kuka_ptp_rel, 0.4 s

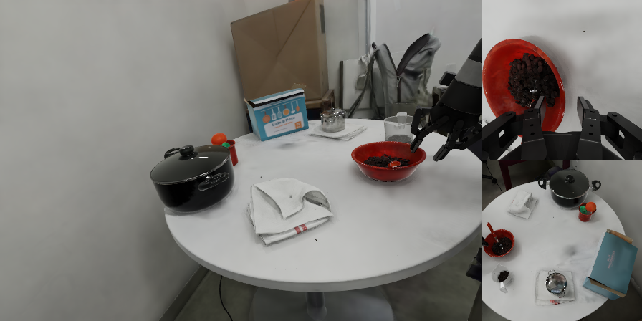R joints -240 -64 149 -180 -66 14, 372 -173 71, 39 13 -91, -87 -28 -41, 40. Camera 221 449 361, 76 -51 -40, -62 -75 -22

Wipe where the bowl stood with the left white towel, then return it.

PTP_REL {A1 -0.71, A2 -5.85, A3 0.37, A4 5.69, A5 0.07, A6 -0.78}
GRIP(78.1)
